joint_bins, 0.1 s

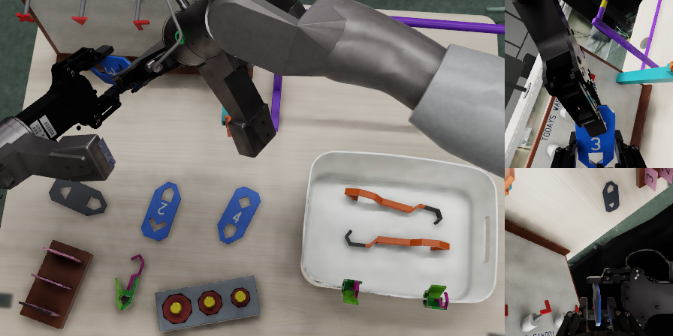R joints 77 7 -85 -72 -76 -55 12, 442 180 276, 9 60 -79, -77 55 32, 25. L joints 16 61 13 -113 7 -3 -7, 453 211 253, 78 -54 -32, -54 -33 -78, 44. Camera 124 9 975, 28 2 -96, 7 -100 0

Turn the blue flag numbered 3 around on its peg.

128 128 128 128 128 128 128 93 128 128 128 128 128 128 128 118
